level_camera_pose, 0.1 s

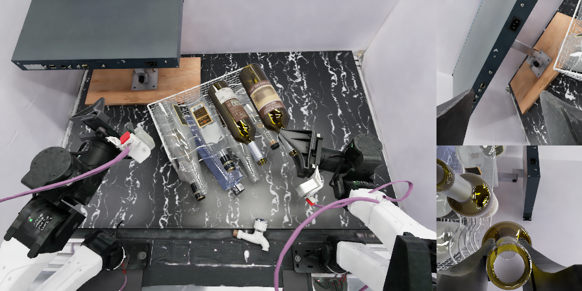R 161 585 292, -96 4 26, -6 -100 -4, 29. L -230 462 288, 31 9 95, 49 84 -24, 77. Camera 789, -2 91 42, 100 2 0
R540646323404504526494400496029 L442615322531509595549584476077

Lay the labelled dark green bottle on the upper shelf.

R541645324404504526493401490000 L442615322531509595550583476077
